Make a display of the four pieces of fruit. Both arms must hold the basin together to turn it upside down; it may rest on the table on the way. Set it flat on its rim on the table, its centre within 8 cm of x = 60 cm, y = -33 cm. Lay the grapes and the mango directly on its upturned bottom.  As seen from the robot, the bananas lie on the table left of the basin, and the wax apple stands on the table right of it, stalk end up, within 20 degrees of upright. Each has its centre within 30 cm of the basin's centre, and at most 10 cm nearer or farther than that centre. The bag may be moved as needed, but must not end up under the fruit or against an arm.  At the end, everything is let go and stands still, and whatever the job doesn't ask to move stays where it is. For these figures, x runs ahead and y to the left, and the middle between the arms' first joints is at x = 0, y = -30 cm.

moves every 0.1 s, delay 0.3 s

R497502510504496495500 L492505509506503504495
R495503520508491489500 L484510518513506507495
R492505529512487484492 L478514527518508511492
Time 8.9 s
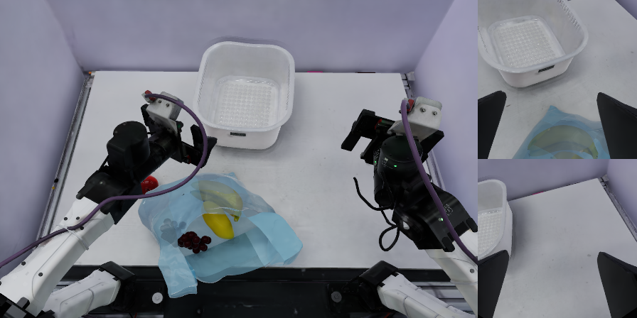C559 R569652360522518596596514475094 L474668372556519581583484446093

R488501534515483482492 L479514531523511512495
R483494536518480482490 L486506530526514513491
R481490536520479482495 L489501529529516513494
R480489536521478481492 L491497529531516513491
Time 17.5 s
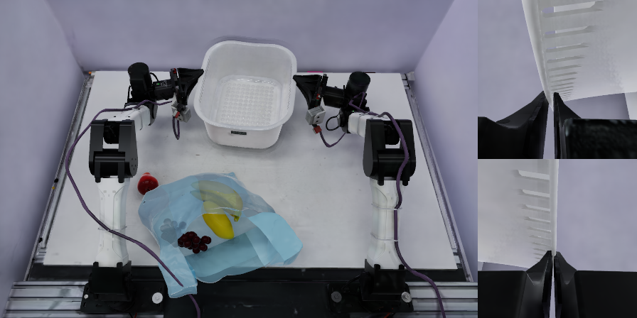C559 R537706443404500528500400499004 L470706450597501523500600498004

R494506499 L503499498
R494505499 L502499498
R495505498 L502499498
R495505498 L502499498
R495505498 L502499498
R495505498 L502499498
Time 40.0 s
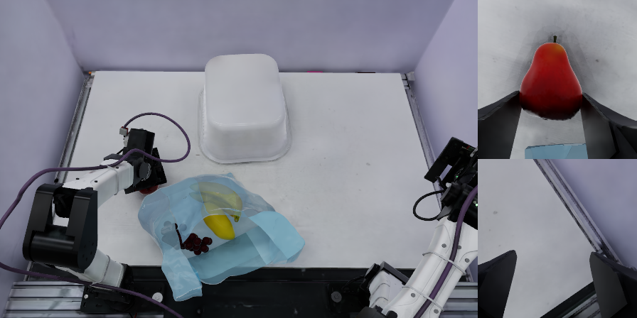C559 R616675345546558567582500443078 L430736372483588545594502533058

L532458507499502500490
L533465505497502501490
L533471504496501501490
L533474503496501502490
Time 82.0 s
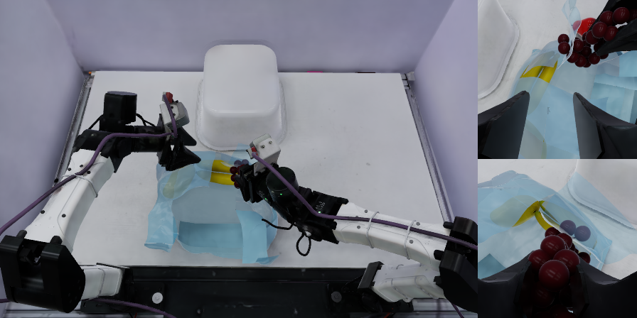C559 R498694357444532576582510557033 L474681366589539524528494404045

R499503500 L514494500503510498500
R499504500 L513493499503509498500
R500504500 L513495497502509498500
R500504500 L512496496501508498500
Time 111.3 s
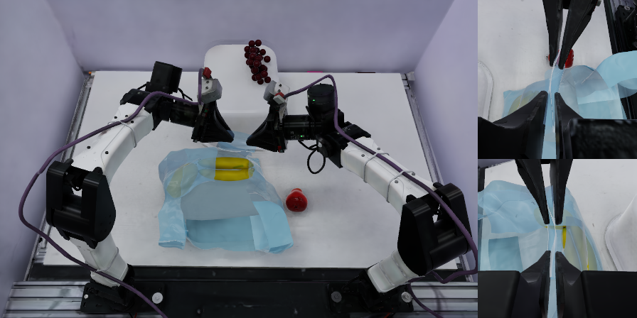C559 R501683374404525516520517596007 L494682376595529492498479402006

R499502501 L500498500
R499502501 L500498500
L500497500
L501497500
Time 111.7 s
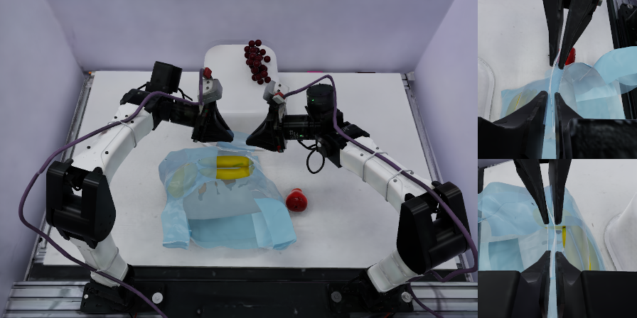C559 R501683374405525516521517596007 L494682377595530493499480402006

L501497499
L501497499
L501497499
L501497499
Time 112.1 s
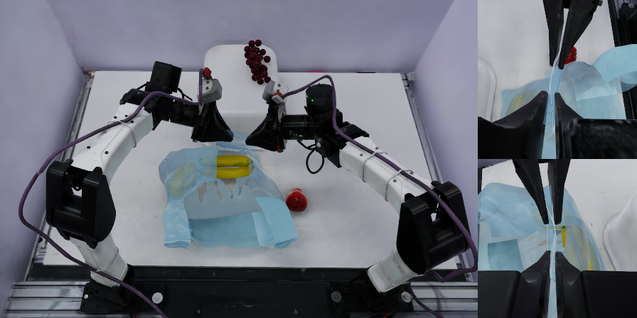C559 R501683374405526517521517596007 L494682377595530494500480402006

L501498499
L501497499
L501498499
L501498499
L501498499
L501498499
L501498499
L501498499
L501498499
L501498499
L501498499
L501498499
L501498499
L501498499
L501498499
L501498499
L501498499
L501498499
L501498499501501499524
L501498499501501499524
L500499500501500499521
R503496501 L497507503499497504500
R504492502 L495510504498495506500
R504492502 L495511504498495507500
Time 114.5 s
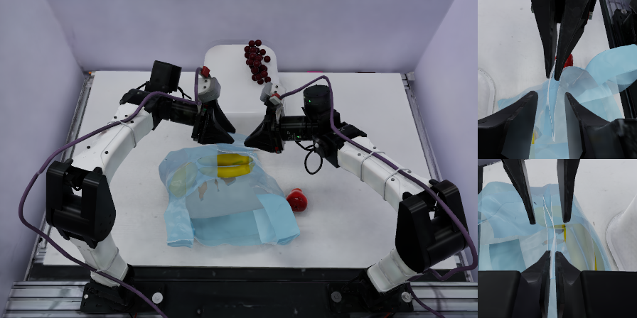C559 R500685374405527515521518596007 L495679376597524490494482402028

R504492502 L495511504498495507500
R503493501 L482505504498495506500
R502492500 L470498505499496505500
R502493500 L464492501500496504505
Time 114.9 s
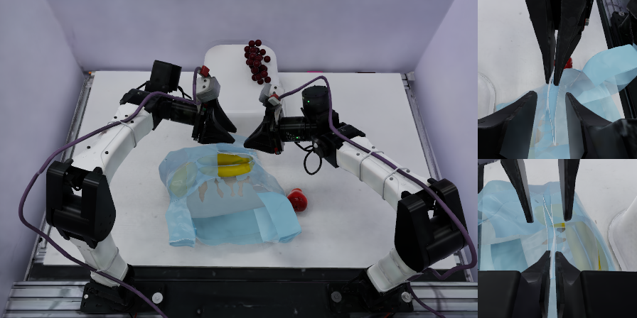C559 R500686374405527515521519596007 L495679376597524490494483402029

R501496500 L462491499500496503505
R500493509498502501494 L474499489499490503506
R499490517495504501494 L484499483500485502500
R499486526493506502494 L492497478504478502500
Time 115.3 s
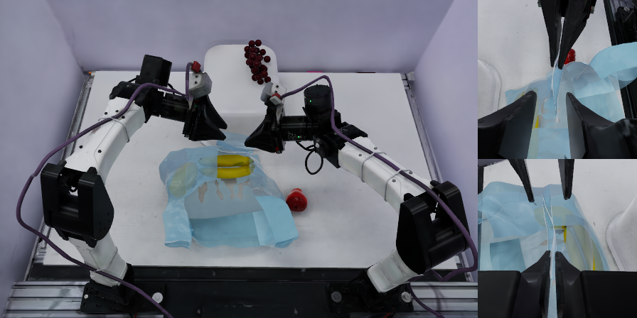C559 R500684374405526516521518596007 L488677377596527494499483401031

R497486531490507502494 L497489484508474502500
R497494532487509501494 L501489491510471502505
R497500532485510501494 L504493496508469501505
R498504532485510501494 L503500500506467501506
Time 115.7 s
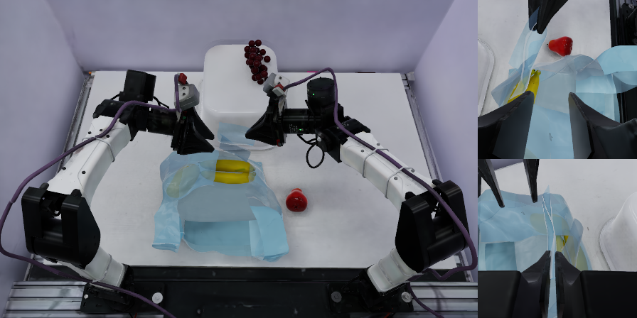C559 R501679378405524519524518595007 L482678369595531505511481403035

R498506533486510502494 L502502501505465501500
R498508533486510502494 L501504502506464501500
R498509533487510503494 L500505501506463501500
R497507524491507502494 L500511501506463501500
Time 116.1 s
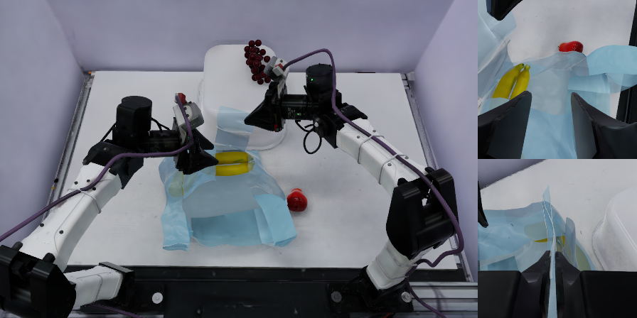C559 R501677387406525524531528591007 L485677361590532528533489406041

R498506516494505501494 L500515502507462502500
R497506509496503500494 L501520504507460502500
R497504508497502500494 L500522505508459502500
R497504507 L497521509509457501500
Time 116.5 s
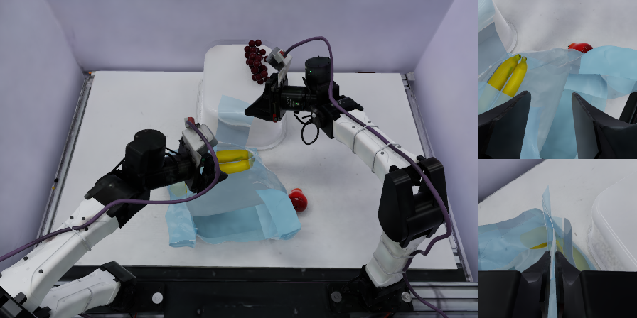C559 R501679394408525529537537585007 L489680353580534549553495416042

R497504507 L495520512510456500500
R497505505 L493524515510460499500
R498504503 L492526515510465498500
R499503501 L490529517510472496500
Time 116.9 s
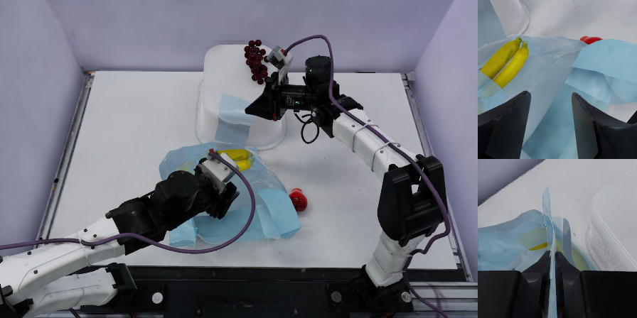C559 R501679395408526530538539584007 L494689347564537568572504430042

R499503500 L492529517510479495500
R499503500 L495528517509485494500
R499503499 L497523516509489494500
R499503499 L499516514508491493500
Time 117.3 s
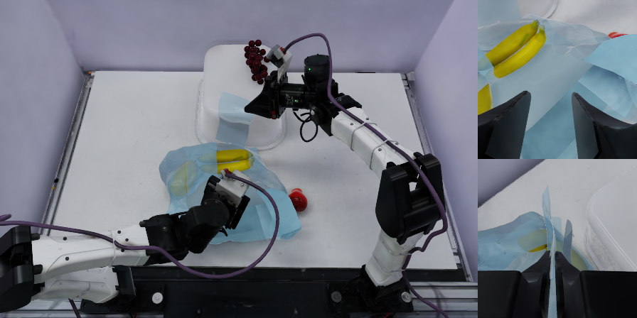C559 R501679396408526531539540583006 L494700347544535583585513449042

R500503499 L498505512508492493500
R500503499 L497503511507493494500
R500503499 L495503510507493495500
R500502499 L494507510506494497500
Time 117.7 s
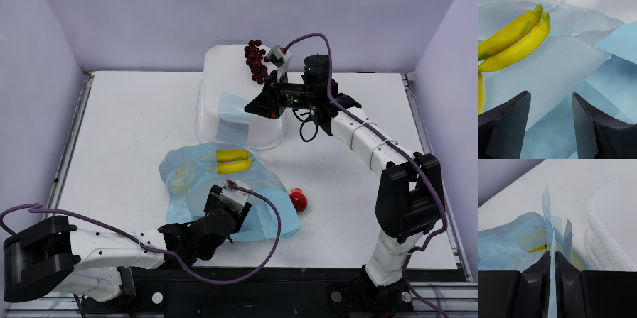C559 R501679397408526531539540583006 L495711349539532586588515455042

R500502499 L493509509505494499500
R500502499 L492507508505494499500
R500502499 L492505508505494498500
R500502499 L491506508505494499500
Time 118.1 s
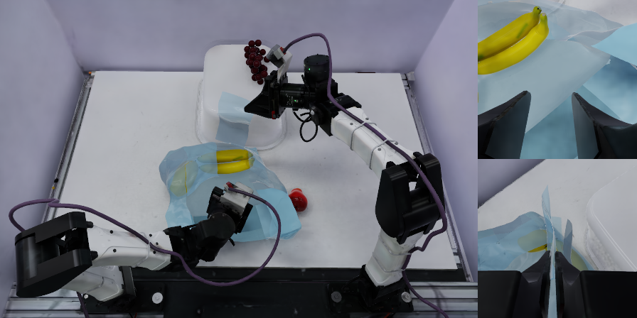C559 R501679397408526531539540583006 L496714350539529587589514456042

R500502499 L491507508504494499500
R500502499 L491504508504494499500
R500502499 L490501507504494499500
R500502499 L489499507504494499500
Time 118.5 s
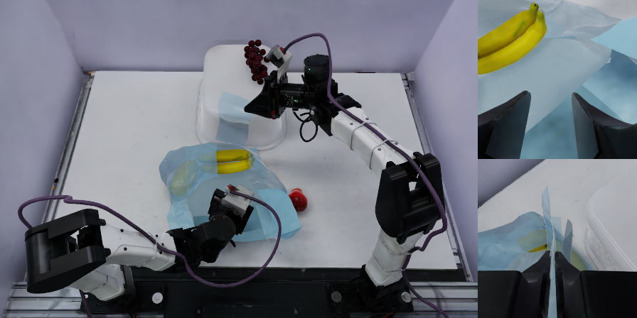C559 R501679397408526531539540583006 L497716351540527588588514455042

R500502499 L488499507503493499500
R500502499 L488500506503493500500
R500502499 L488501506503493500500
L489501506502494500500
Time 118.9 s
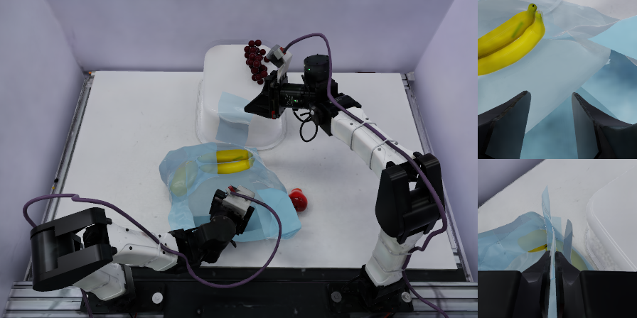C559 R501679397408526531539540583006 L497717351540526588588514455042

L492501504501496500500
R500502499 L496499503
R500502499 L499499501
hold
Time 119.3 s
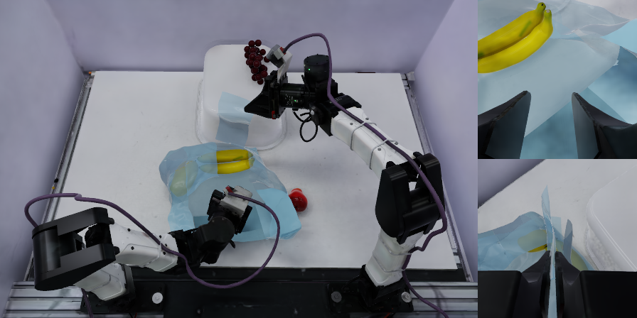C559 R501679397408526531539540583006 L495717352536525590590515460042

hold
hold
hold
L504503510500501501500
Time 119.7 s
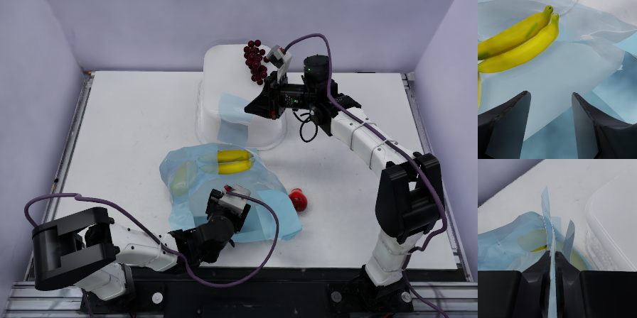C559 R501680396408526531539540583006 L494717353535524591591514461042

L508505521501501502500
L512507530502501503500
L521503533502503502500
L524493523503505498500
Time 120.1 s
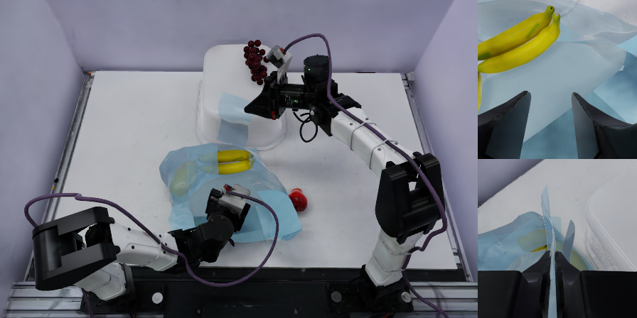C559 R501680396408526531539540583006 L493717354533524591591515463042

L525489522503506496500
L523490519503506497500
L522493521503505498500
L520493515502504498500
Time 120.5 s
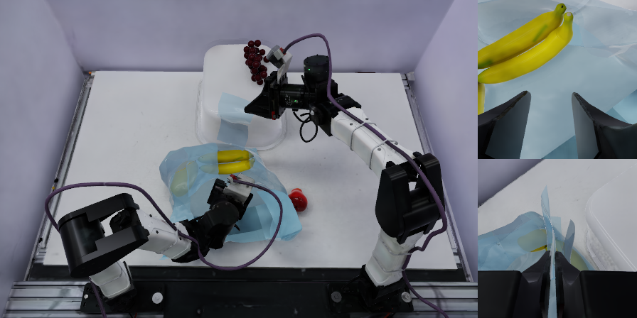C559 R501680396408526531539540583006 L494722363529526592591521465042

L519493512502505498500
L518492511502504498500
L517493513502504498500
L516494512502504498500
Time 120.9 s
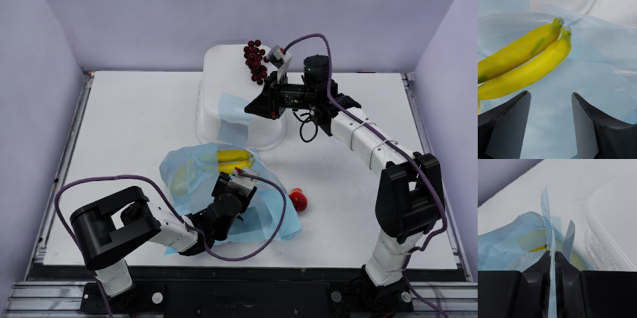C559 R501680396408526531539540583006 L496723368530525592591522465042

L515494511502504498500
L516493511502504497500
L517492511502504497500
L516492509502504497500
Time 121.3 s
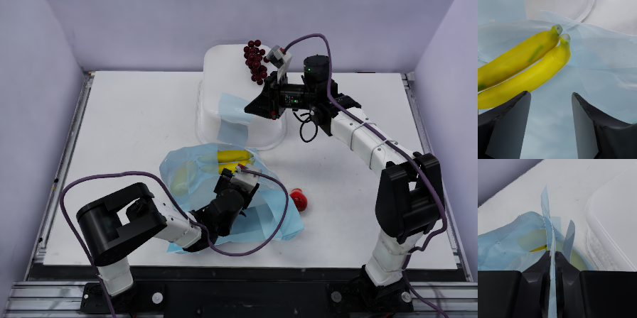C559 R501680396408526531539540583006 L498723371530525592591523464042

L514491506502504497500
L513491504501504497500
L513491503501504497500
L513491503501503497500
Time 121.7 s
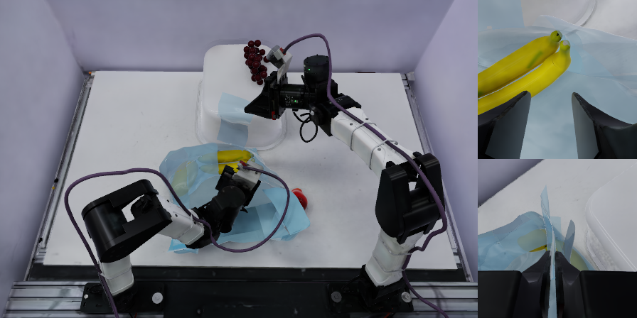C559 R501680396408526531539540583006 L499724373530524592590523464042

L512491503501503497500
L510493502501503498500
L506498500
L503500499
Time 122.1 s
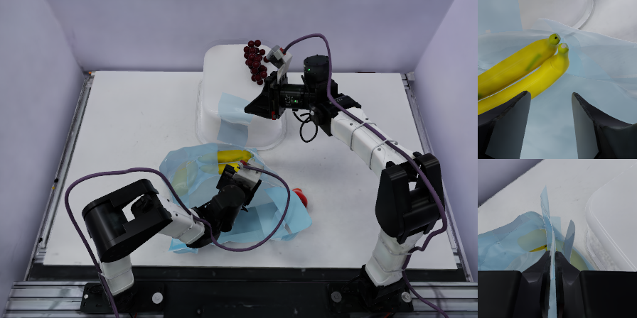C559 R501680396408526531539540583006 L500723374531524592590522464042

hold
hold
hold
hold
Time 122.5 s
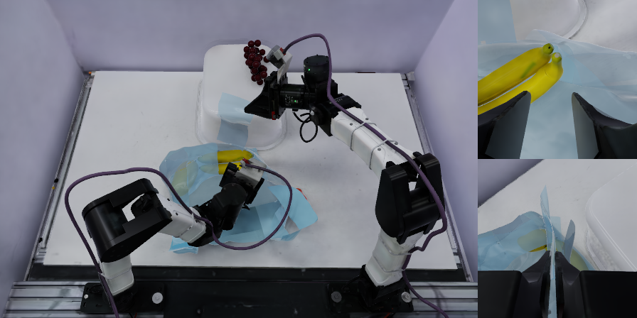C559 R501680396408526531539540583006 L502721374534523591590521461042

L503503509502495506500
L506505519503490511500
L506507526504487515496
L499510524503486516500
L492509515502489514500
L490509512500492510500
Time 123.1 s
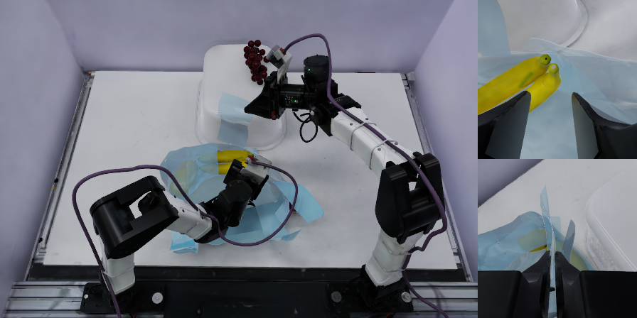C559 R501680396408526531539540583006 L505721378530521593590525465041

L491507510500494507500
L493507511500495505500
L492506509499496504500
L491506508499496503500
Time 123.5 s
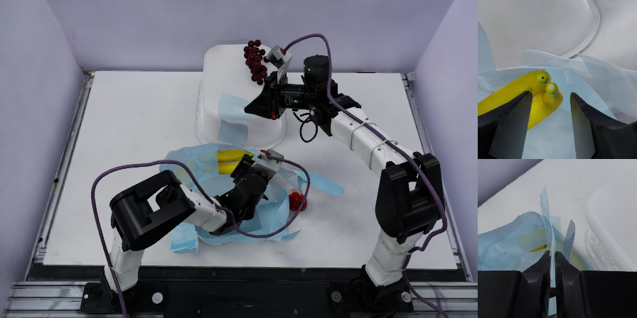C559 R501680396408526531539540583006 L507723383522521595590534472039

L492505508499496503500
L495505509500497502500
L495507510499497502500
L494507508499498502500
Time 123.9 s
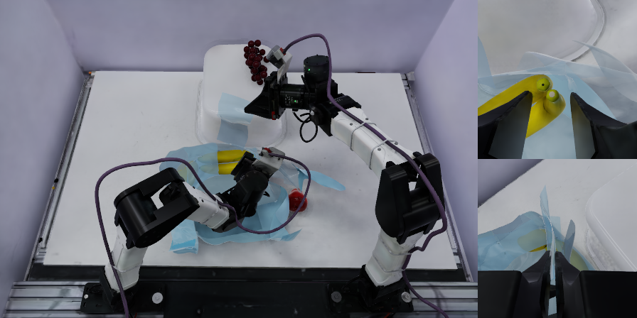C559 R501680396408526531539540583006 L507724386520522596589536473039

L495504506
L496503503
L498502501499499501461
L498503501499499501461
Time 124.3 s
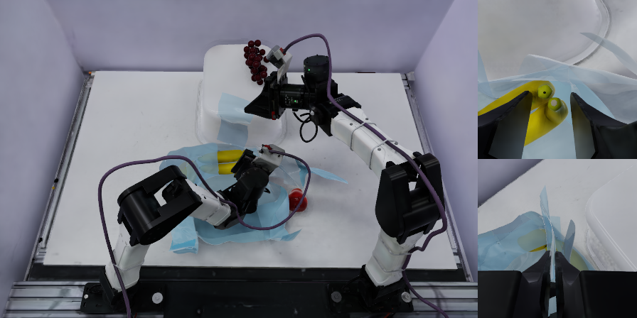C559 R501680396408526531539540583006 L506725389518522596590537475039

L498503501499499501472
L499502501500500501485
L499501501500500501486
L499501501500500500486
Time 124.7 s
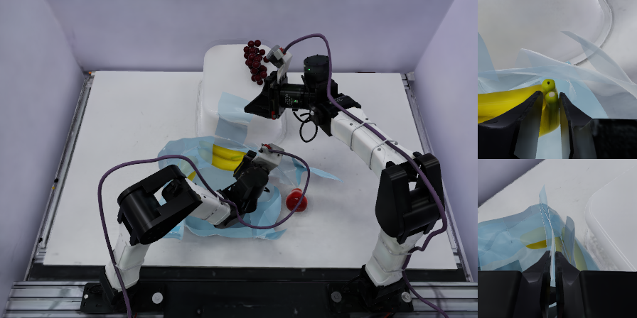C559 R501680397408526531539539583006 L506725389518522596589537475015

L499500501500500500486
hold
hold
hold
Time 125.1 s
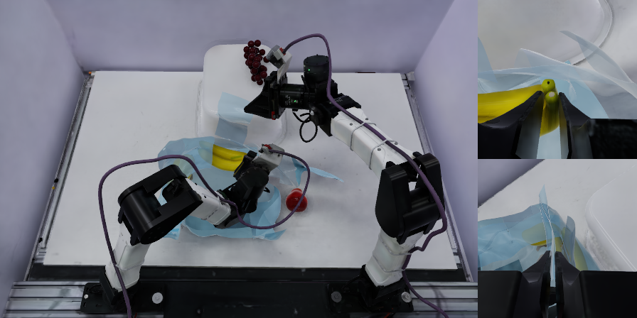C559 R501680396408526531539540583006 L506725389518522596589538475014

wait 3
L498492493
L498483486500500498490
L497476479
L496469472499501497490
L495468463500500494490
L494471455500499493490
L491482449499497493490
L488489446498496493490
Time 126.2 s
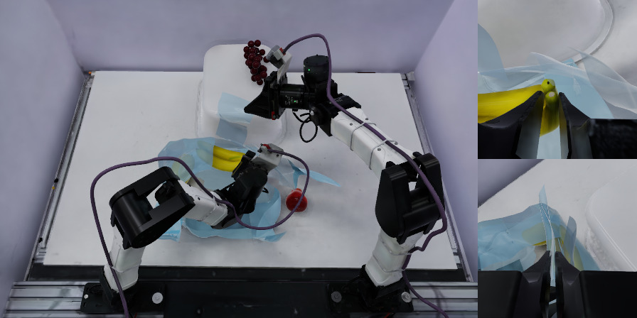C559 R501680396408526531539540583006 L505721386519523595589537473014

L486491447498495493490
L485490447499494492490
L485488449499494492490
L485488449498494492490
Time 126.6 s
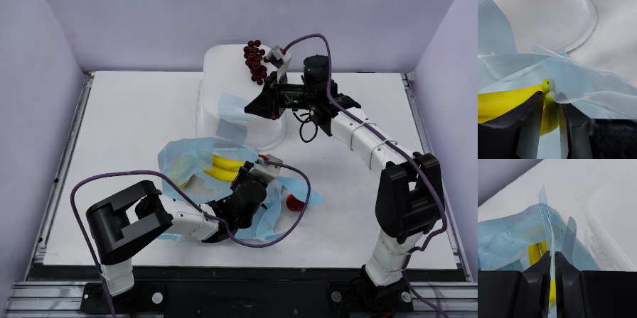C559 R501680396408526531539540583006 L505716373522523595590532471014

L485488450497494493490
L484488450496494494490
L483489451496494496490
L482488453496494497490
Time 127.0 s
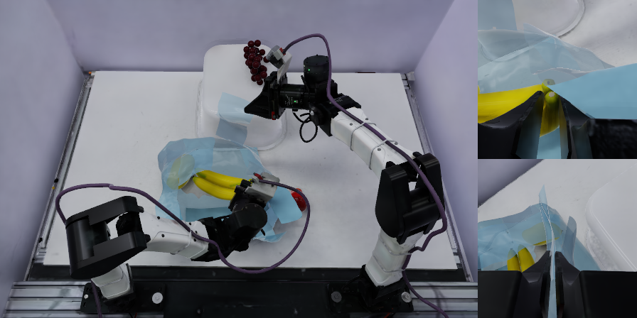C559 R501680396408526531539540583006 L505712358524523594592524471014

L483478460497495497490
L484469466498495497490
L481451477499497499490
L480438485500499502490
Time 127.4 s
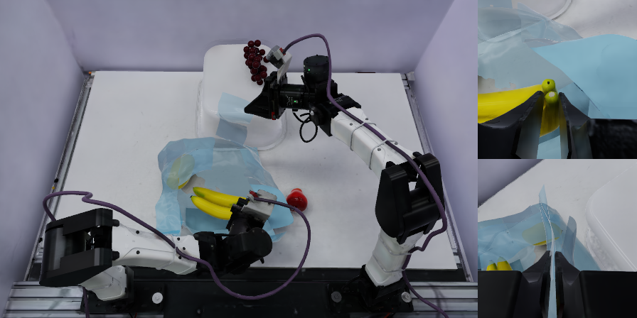C559 R501680396408526531539540583006 L504708344526527593593518469014

L478428493500501504490
L478424495500503506490
L475435500499505509490
L471448504499507512490
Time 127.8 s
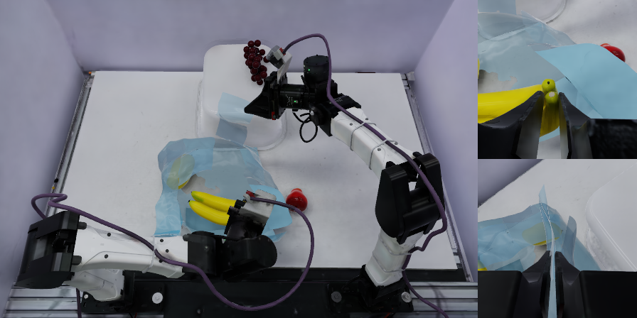C559 R501680396408526531539540583006 L504694337528529592594512468014

L466469511499507513490
L466482512499507513490
L472490510499508511490
L478493507499508509490
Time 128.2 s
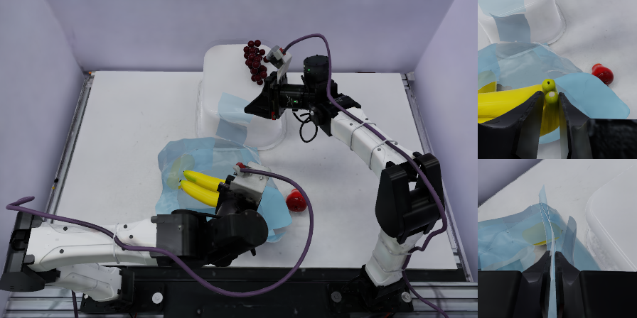C559 R501680396408526531539540583006 L501671339531529590593511464014

L483494505499507506490
L486495503500506505490
L488496502500505504490
L489496501500504503490
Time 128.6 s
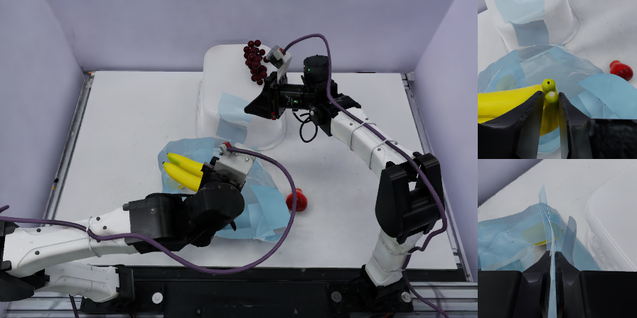C559 R501680396408526531539540583006 L493667344533533588590517460014

L489497501500504502490
L489496501500503502490
L489496501500503502490
L492497499500503502490
